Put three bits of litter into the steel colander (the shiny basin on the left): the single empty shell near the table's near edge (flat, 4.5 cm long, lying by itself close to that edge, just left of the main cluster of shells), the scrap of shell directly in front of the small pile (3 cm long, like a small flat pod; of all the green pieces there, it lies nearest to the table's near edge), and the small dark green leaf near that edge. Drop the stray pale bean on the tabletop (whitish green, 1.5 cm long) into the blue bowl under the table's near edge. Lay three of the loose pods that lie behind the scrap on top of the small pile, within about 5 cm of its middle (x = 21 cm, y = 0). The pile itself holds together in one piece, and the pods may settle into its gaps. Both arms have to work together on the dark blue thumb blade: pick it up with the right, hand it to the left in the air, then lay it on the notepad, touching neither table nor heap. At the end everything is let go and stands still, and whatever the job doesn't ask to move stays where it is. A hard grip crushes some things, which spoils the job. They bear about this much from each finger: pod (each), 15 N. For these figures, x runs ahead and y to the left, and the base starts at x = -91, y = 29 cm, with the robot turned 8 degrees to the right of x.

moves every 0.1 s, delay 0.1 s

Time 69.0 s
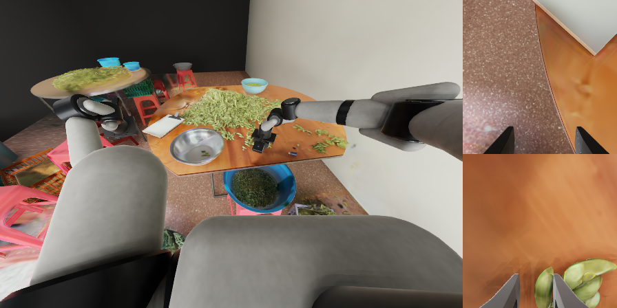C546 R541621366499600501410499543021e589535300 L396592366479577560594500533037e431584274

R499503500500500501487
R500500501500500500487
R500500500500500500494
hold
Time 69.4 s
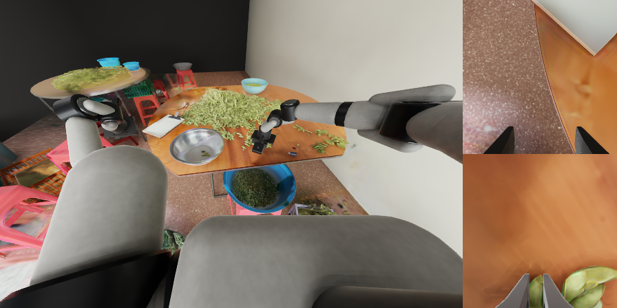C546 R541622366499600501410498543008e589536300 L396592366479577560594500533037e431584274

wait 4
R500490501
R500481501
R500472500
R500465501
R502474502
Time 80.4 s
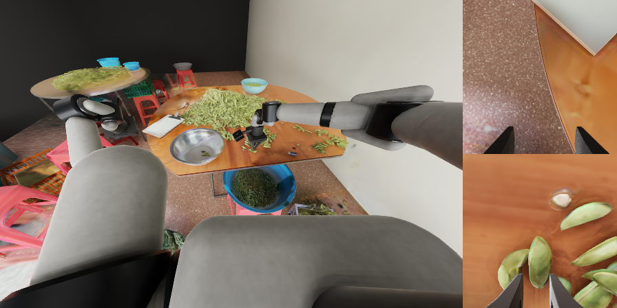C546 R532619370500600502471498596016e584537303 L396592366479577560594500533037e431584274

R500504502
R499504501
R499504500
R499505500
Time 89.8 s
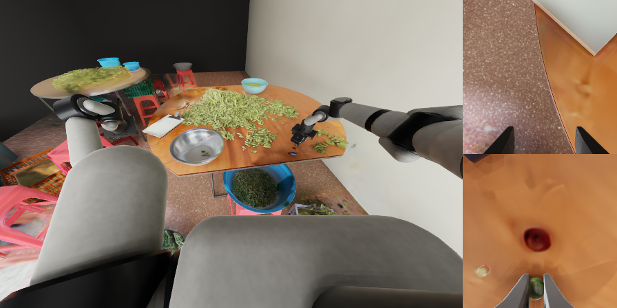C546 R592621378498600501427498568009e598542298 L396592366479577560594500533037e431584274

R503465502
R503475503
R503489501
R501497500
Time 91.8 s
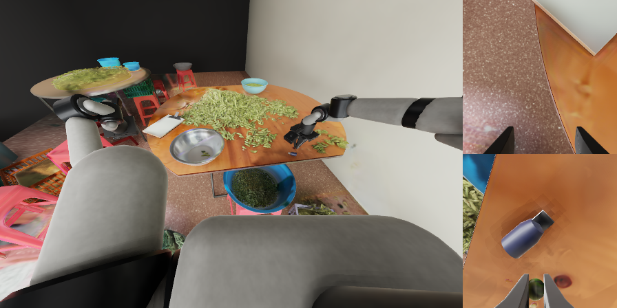C546 R582613363499600500451500587009e608528284 L396592366479577560594500533037e431584274

R483495475501516500500
R483494476502517500500
R481495475502516500500
R481495476502516500500
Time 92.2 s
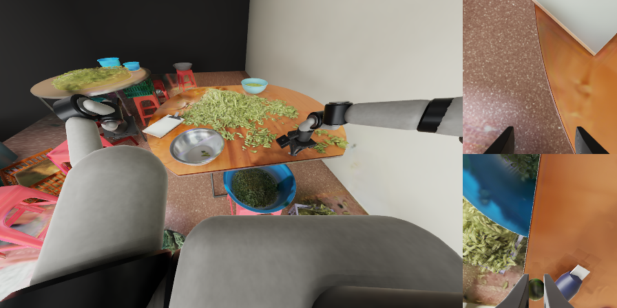C546 R574613352499600500473500596009e610523278 L396592366479577560594500533037e431584274

R481495476502516500500
R481496475501516500500
R481498475501516500500
R481502475501515500500
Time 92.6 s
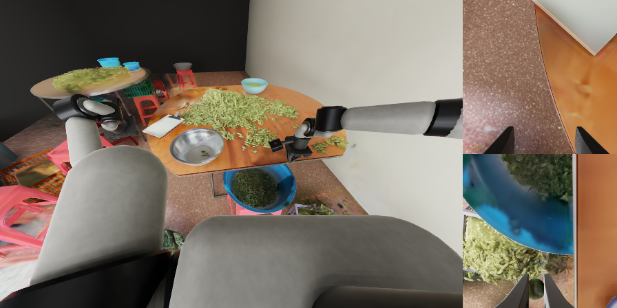C546 R567612341500600501497499600009e610521276 L396592366479577560594500533037e431584274

R481506475501515500500
R482513478501513500500
R482520479500511500500
R484525485500505501500
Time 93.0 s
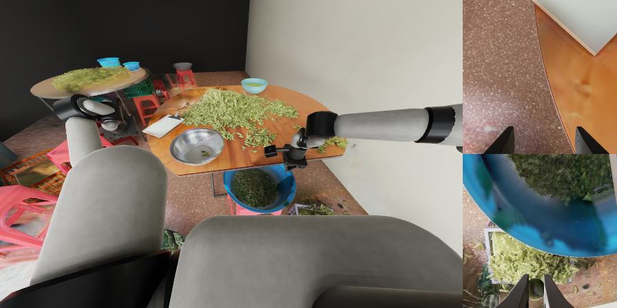C546 R561615331501600502519498598009e611525277 L396592366479577560594500533037e431584274

R487530488
R493533494
R496534497
R499536500e499529506
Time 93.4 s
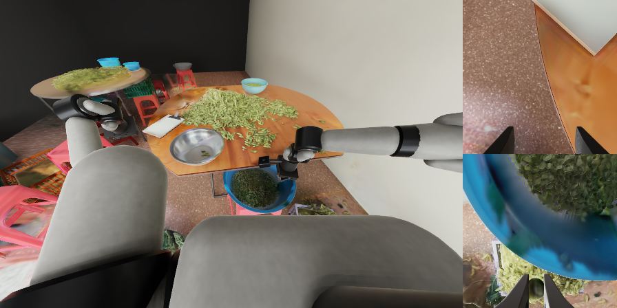C546 R557627326500600501521499598009e611534281 L396592366479577560594500533037e431584274

R498536502e498529506
R496535502 L513497502503505500500
R497534504 L526495503506510500500
R497534503 L535494503507513500500
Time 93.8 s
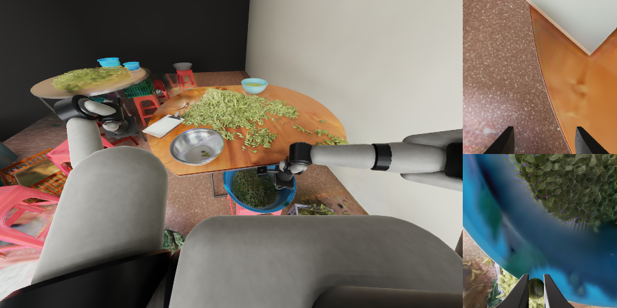C546 R557641326501600500522499598009e610545283 L399592366481576563595499530037e431585273

R496535502 L534495501507513500500e502512486
R496533503 L534494502508513500500e502511486
R496532503 L532494502508512500500
R497518503502499501523 L534496502507513500500
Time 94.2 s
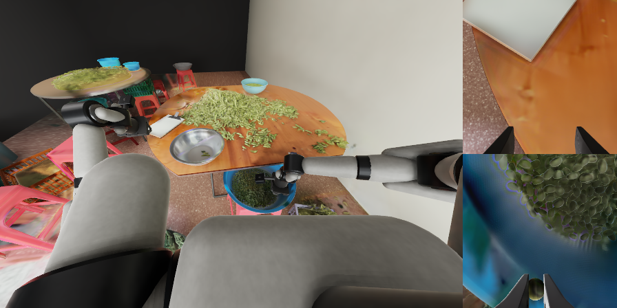C546 R557654326501600500522500598009e608553285 L413589368494568573599497511037e431589267

R497506503502499501523 L535494501507513500500
R497484505502500500516 L532495501507512500500
R498468506 L530496500506511500500
R498465506 L523498500505508500500
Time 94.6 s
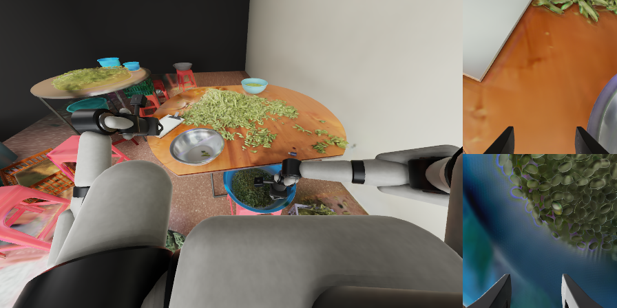C546 R556655324500600500521500598032e607555285 L426587369507560580600496494037e429591261

R504466506 L522497500504508500500
R503464503 L523498500504509500500e491494487
R500460503 L526496500505510500500e490492487
R501473506 L517500499502506500500
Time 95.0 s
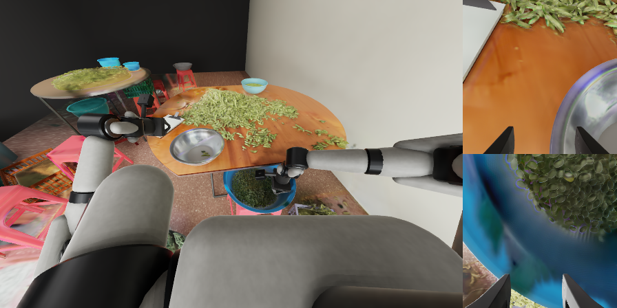C546 R556642324500600500521500598032e609546283 L434585369516554583599497483037e428590257

R502474505501500501500 L519501498503507500500
R501468503 L526498499505510500500
R501469502 L525499498504509500500
R501466506503501502500 L526499499504509500500
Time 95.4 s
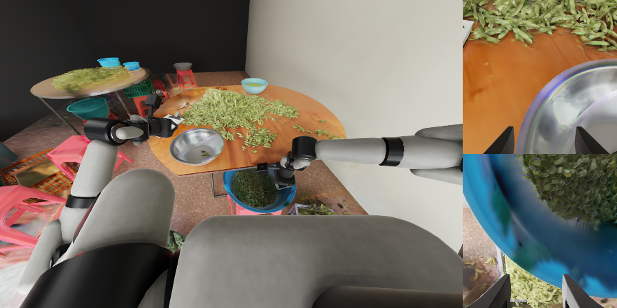C546 R556631325499600500521500598032e611538281 L443584369525549584596498472037e426590254

R501464504503501505500 L533498499506512500500
R502461505503501506500 L537498497501513497500e492490499
R504461508503501506500 L536500496495513495500e491486508
R507463512503501506500 L536497496492513493500
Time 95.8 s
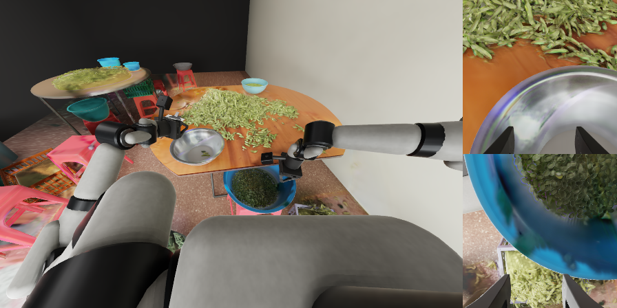C546 R557618325493600502522500597032e614530276 L456584368539545580591496458037e425588253

R510465517503501506500 L533495497493513493500
R516472524503501505500 L535495497493513493500
R519478527503501505500 L535496496493513493500
R524487531503502505500 L534495495493513493500
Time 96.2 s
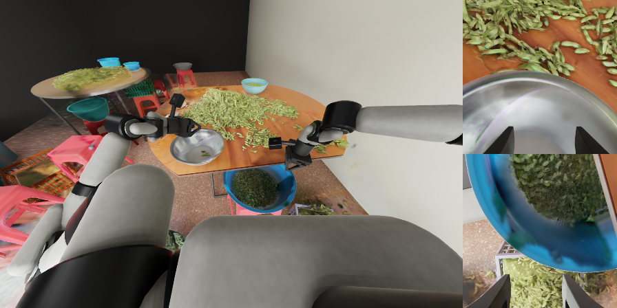C546 R560606331484599504523500597032e616522269 L470584366557548566580483443037e423584259

R526493532503502505500 L534495495493513493500
R525496532502501505500 L534496494493513493500
R524500529501501505500 L534495494493513493500
R524500530502501506500 L534496494493513493500
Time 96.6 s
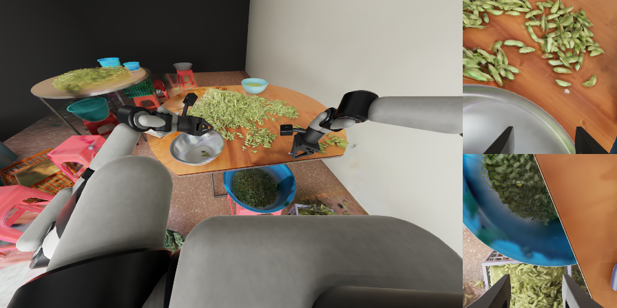C546 R569603343477597507525499597032e617522267 L484583364572548549567469432037e423580266

R523500530503501506500 L534495494493513492500
R514500519502501503500 L520495497496508495500
R511501516501500502500 L517495499497506496500
R509501517501499503500 L519497497496507496500
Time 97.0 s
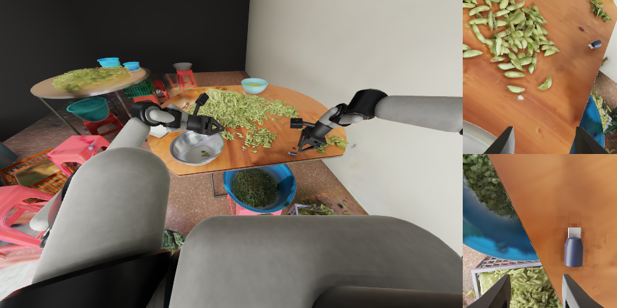C546 R578603352472595509528499596032e617524269 L495583362583545534553458426037e425578271

R513500521502500503500 L521498496496508496500e503492512
R509501513 L512497499498505498500
R503505508 L509497501499504498500
R500508506 L509498500498503498500
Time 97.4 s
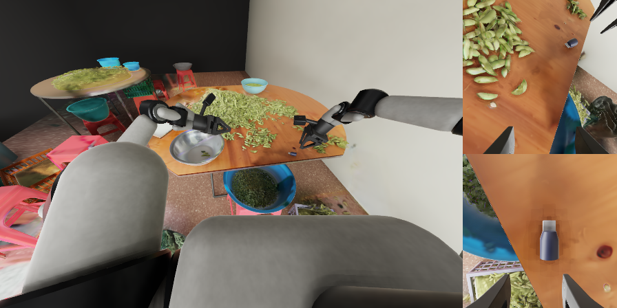C546 R582603358469595510529499596032e617526271 L502583360587542524544452424037e426576275

R501509506501499501500 L510499499498503498500
R502507507 L509497499499503498500
R502505507 L508498499499503499500
R501505507 L507499500499503499500
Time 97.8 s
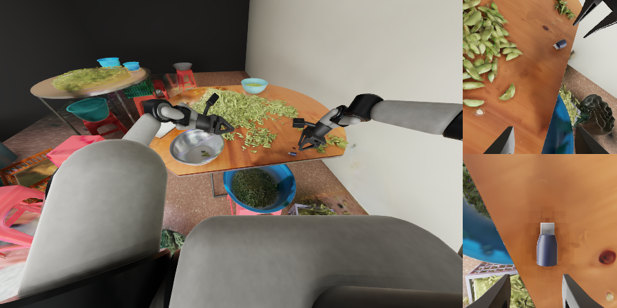C546 R582607358468594509528500596032e617528272 L505582359589540520540450423037e427575277

R501505507 L507499500498503498500
R501504507 L505499500
R501501505 L503499500
R500499505
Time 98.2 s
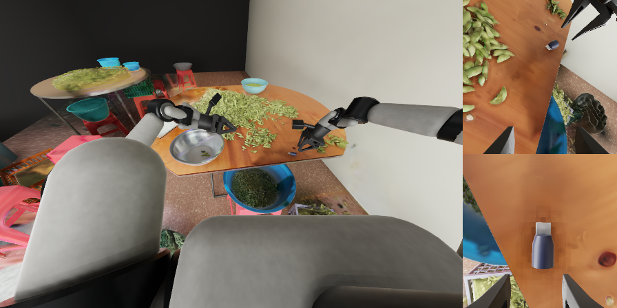C546 R583609359468594509528500596032e617529273 L508582359591539517536447423037e428575278

R500497505
R500498505
R500498505
R500498505
R500498503
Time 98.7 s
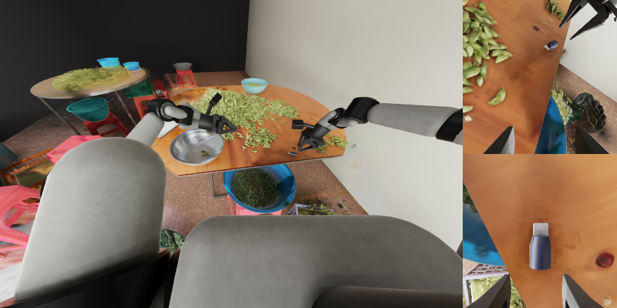C546 R583609360468594510528500596032e617530273 L508582359591539516536447423037e428575279

hold
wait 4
R501511500
R502524501
R501528498
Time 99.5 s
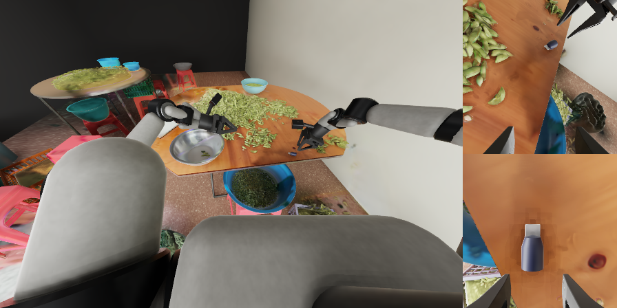C546 R583611361468594512527497596032e617531274 L508582359591539516536447423037e428575279

R497524498
R497515499
R498511499
R500505499500500501495
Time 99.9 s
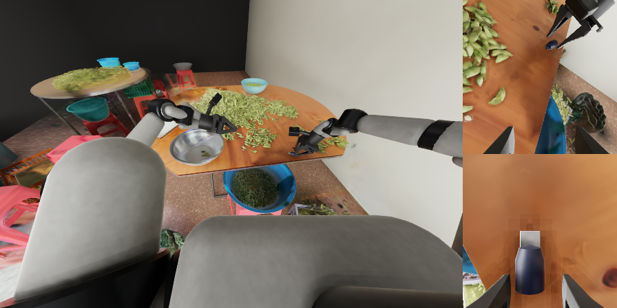C546 R583619361468594511528498596032e616535276 L508582359591539516536447423037e428575279

R500502499500501501495
R500500498499501500492
R501500498499500500492
R501499498499500500492
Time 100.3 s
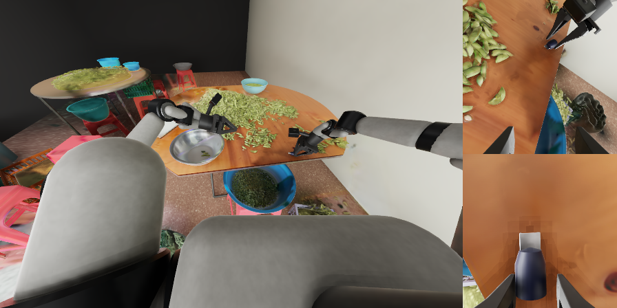C546 R583620361467594512528498596023e616536276 L508582359591539516536447423037e428575279

R501500498499501500492
R501499498499500500492
R500499499500500500493
R500499499500500500495
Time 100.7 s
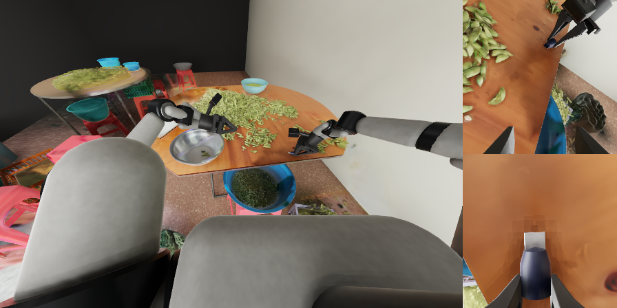C546 R583621361467594512528498596017e616536276 L508582359591539516536447423037e428575279

R499499500500500500495
R499499500500500500506
hold
R500491499
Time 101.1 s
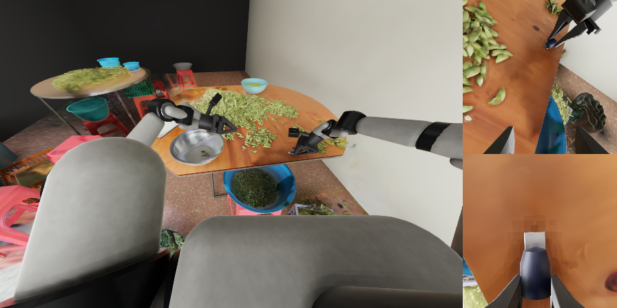C546 R583621361467594511528498596017e616536276 L508582359591539516536447423037e428575279

R500482499
R500473499
R501467501
R501478501
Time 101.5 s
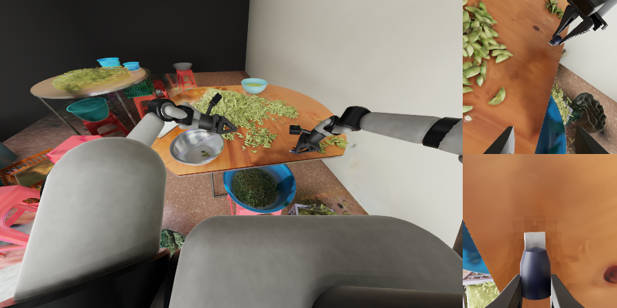C546 R582615360467594510528499596017e617533275 L508582359591539516536447423037e428575279

R501491501
R500497500
hold
hold
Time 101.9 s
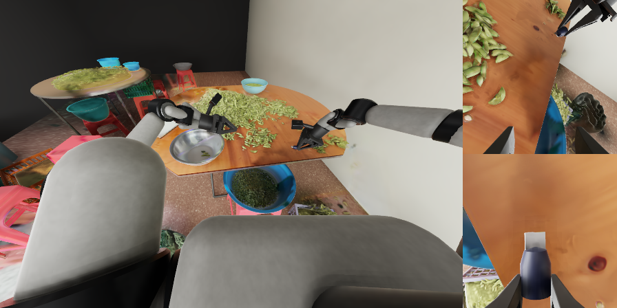C546 R583610361467594512528498596017e617530273 L508582359591539516536447423037e428575279

R489496501506499502500
R478492502513497505500
R472490504518495506500
R474492502517496506500
R475493502516496506500
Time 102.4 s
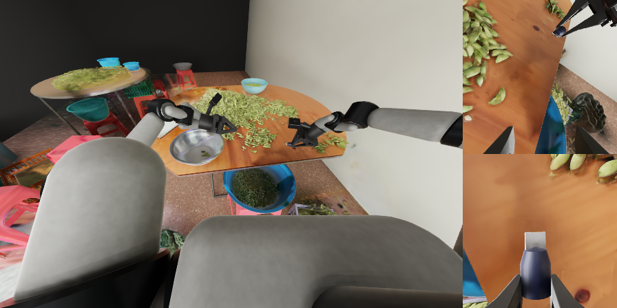C546 R574607363461588527524482595017e618530270 L508582359591539516536447423037e428575279

R473491502517496506500
R473491503518496506500
R473492502517495506500
R474492502517495505500 L510503502
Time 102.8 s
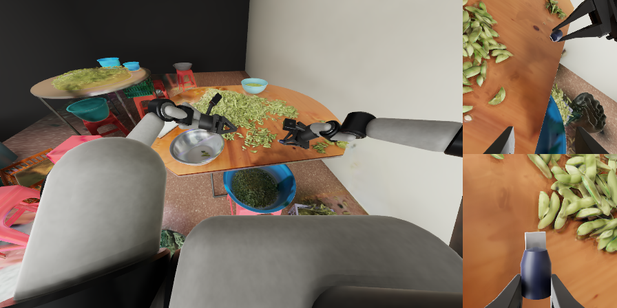C546 R563603364452576545522461590017e619530268 L508582359591539516536447423037e428575279

R472491502517496506500 L519507504
R471490502517496506500 L527509505
R472491501516495506500 L528508506
R480494500510496504500 L519503505
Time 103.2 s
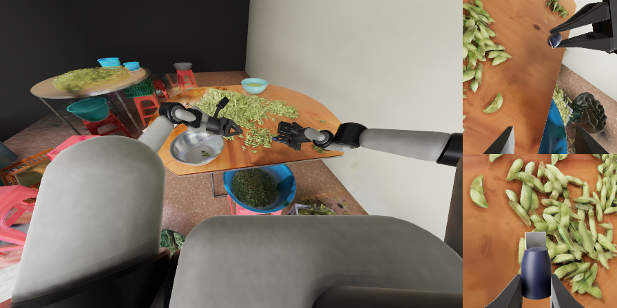C546 R555600366445560558522443579017e620533268 L516586360590540515536447424037e432578281

R481495500509497504500 L515501504
R481493501511497504500 L515503506
R479494499510496504500 L518504504
R483495499507497503500 L513502503
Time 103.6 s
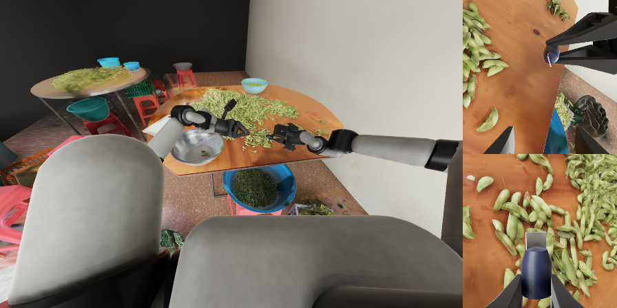C546 R548598366441549564522433571017e620537269 L522589361591540515536447423037e436580284

R486495500506498503500 L509500504
R486494499506497503500 L508501503
R487495499506497503500 L508501502
R489495499505498503500 L507500503
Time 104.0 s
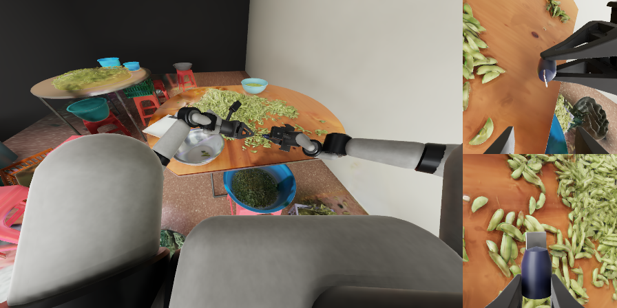C546 R544596366438542566522428566017e619539270 L526590362591539515536447423037e439581285

R489496500505498503500 L507501503
R489495500505498502500 L507500503
R490496500505498502500 L506500502
R494496500503499501500e501508500 L503499502
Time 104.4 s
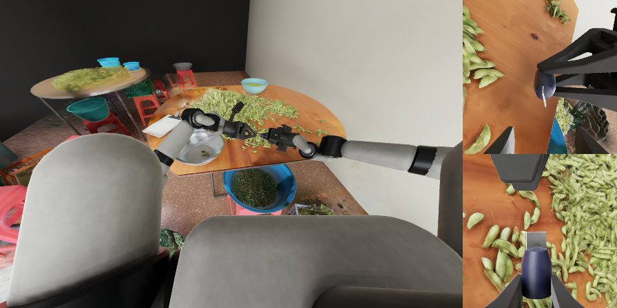C546 R541595366436537567523425562017e619542271 L529591362591539515536447423037e441582286

R496498499e502506499 L501498502
R497499498 L500498502
L500498502
L500498501
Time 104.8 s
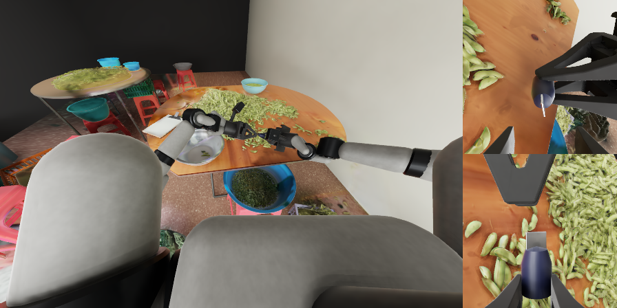C546 R539595366435535568524425561017e619544271 L529592363591539515536447423037e441582287

L500498501
hold
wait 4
L509502503
L518505505
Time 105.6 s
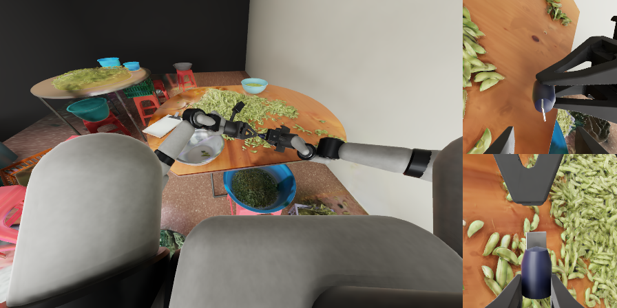C546 R539596366435535567523424561017e619544271 L530591363591539516536447423037e442582287

L520506504
L516503504
L512502504
L511503502
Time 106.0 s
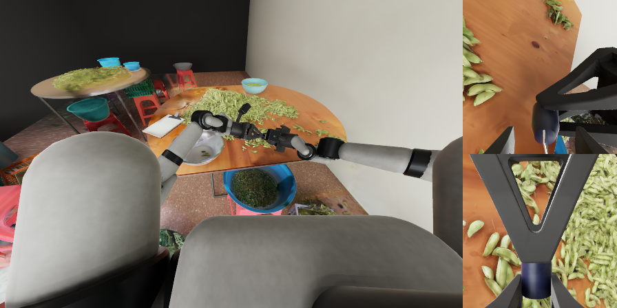C546 R539596366435535567523424561017e619544271 L536594365591539516536447423037e446583289

L507502501500501500495
L502500501500500500495
L500499501500500500492
L501498500500501500492
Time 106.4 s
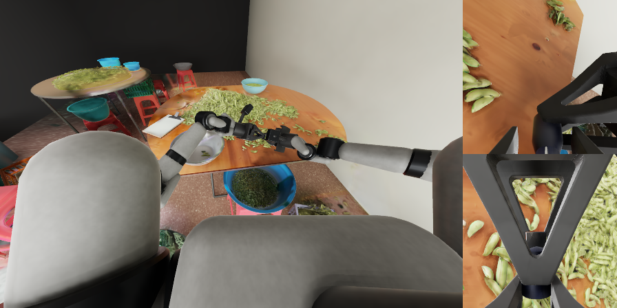C546 R539596366435535567523424561017e619544271 L539595365591539516536447423031e448583290

L500498500500501500492
L500499500500500500492
L500500499500500500492
L500499499500500500492
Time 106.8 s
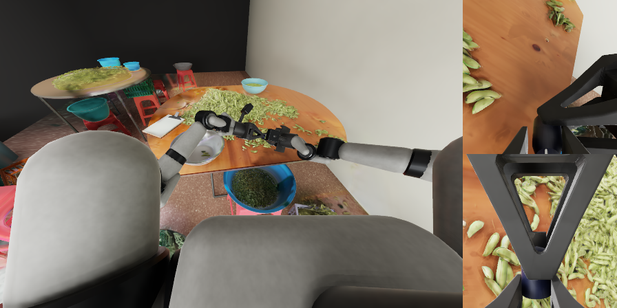C546 R539596366435535567523424561017e619544271 L539594365591539516536448423019e448583290

L500500500500500500493
L500500500500500500493
L500499500500500500495
L500499500500500500506
